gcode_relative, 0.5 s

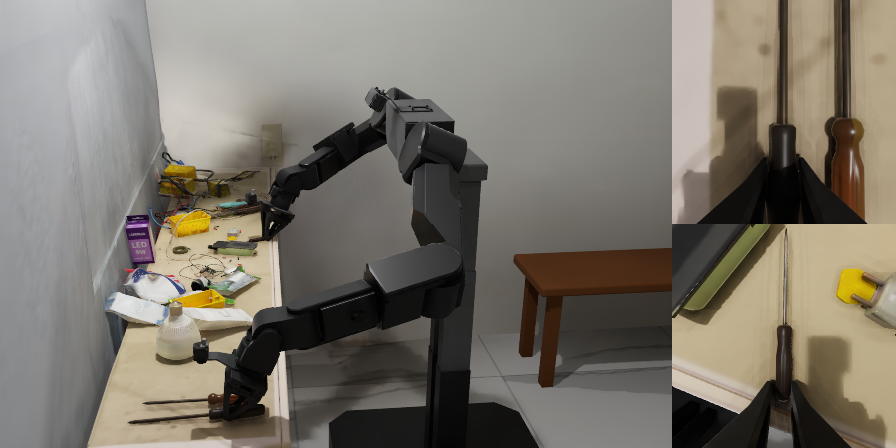R 474 -260 13, 40 16 -90, 37 -93 0, 14. L 554 602 17, 44 1 -90, 0 -100 -1, 24. Base. Camera 484 1768 787, -9 -93 -34, -99 10 0

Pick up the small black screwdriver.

T1 G91 G1 X0.8 Y-0.4 Z6.8 A0.1 B0.0 C-0.3 S0.0
T2 G91 G1 X-3.7 Y0.4 Z-1.2 A-0.6 B0.5 C0.3 S37.6
